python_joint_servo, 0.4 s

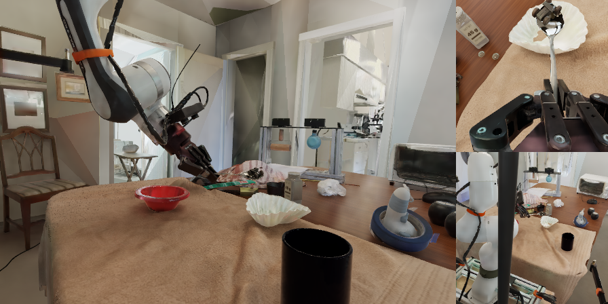R joints 35 19 -14 -130 -80 141 -26, 574 104 114, 54 -50 -67, -81 -54 -25, 13. Camera 181 -386 239, 67 74 -9, 74 -67 4
arm.servo_j([0.616, 0.332, -0.249, -2.276, -1.397, 2.455, -0.457])
arm.gripper.move(0.013)

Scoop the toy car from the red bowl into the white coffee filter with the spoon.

arm.servo_j([0.546, 0.394, -0.257, -2.196, -1.325, 2.526, -0.551])
arm.gripper.move(0.000)
